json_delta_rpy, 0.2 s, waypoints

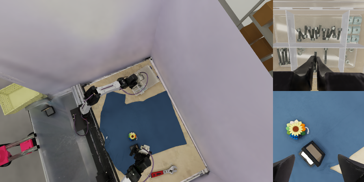R 330 -159 140, 39 51 -77, 73 -68 -9, 89. L 515 367 48, 54 9 -84, 15 -99 -2, 5. Camera 385 24 1313, 10 21 -97, 91 -41 0

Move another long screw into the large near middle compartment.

{"right": {"position": {"x": 0.1, "y": 0.1, "z": 0.3}}, "left": {"position": {"x": 0.1, "y": -2.9, "z": -24.5}, "rotation": {"roll": -0.8, "pitch": 1.4, "yaw": -0.2}, "grip": 0.00}}
